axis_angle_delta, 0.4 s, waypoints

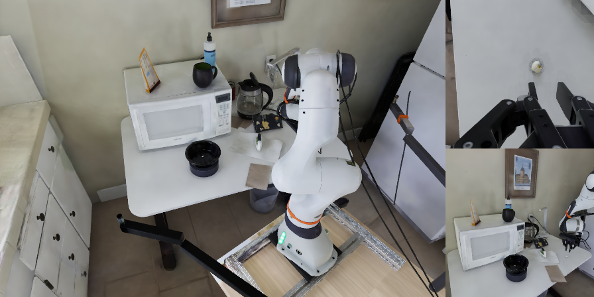R 365 -442 65, 0 0 -100, 98 -21 0, 30. Camera -293 542 1059, 60 -42 -68, -58 -82 0

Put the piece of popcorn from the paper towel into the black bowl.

position: -0.3 1.4 -3.5; rotation: -0.05 -0.11 0.99 4.3
